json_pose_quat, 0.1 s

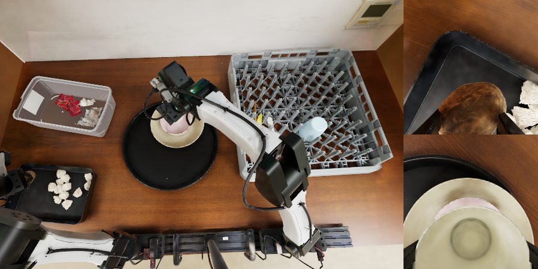R 426 112 154, 37 35 -86, 69 -72 0, 75. L 213 608 82, 35 12 -93, 37 -93 1, 40. Camera 69 27 794, 37 -1 -93, -4 -100 0
{"right": {"position": [0.426, 0.112, 0.154], "rotation": [0.098, -0.895, -0.359, -0.247], "gripper": 0.075}, "left": {"position": [0.213, 0.608, 0.082], "rotation": [0.029, -0.964, -0.185, -0.189], "gripper": 0.040}}

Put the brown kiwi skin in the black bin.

{"right": {"position": [0.425, 0.114, 0.125], "rotation": [0.097, -0.896, -0.357, -0.246], "gripper": 0.061}, "left": {"position": [0.213, 0.607, 0.074], "rotation": [0.027, -0.964, -0.186, -0.187], "gripper": 0.023}}
